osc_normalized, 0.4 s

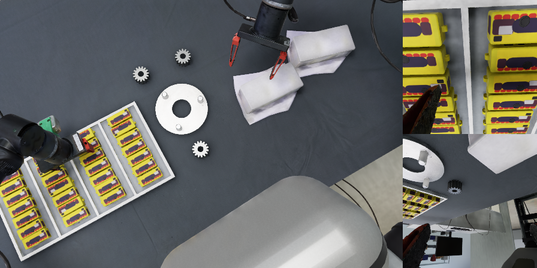R 390 -239 172, -41 54 -73, -79 -61 0, 85. L 461 217 51, -11 -3 -99, -10 -99 4, 86. Camera 217 8 919, 15 -10 -98, -55 -84 0

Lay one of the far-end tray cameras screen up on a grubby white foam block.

[0.000, 0.000, 0.000, 0.000, 0.000, 0.000, -0.99, 0.312, 0.710, 0.013, 0.033, -0.127, 0.001, -1.00]
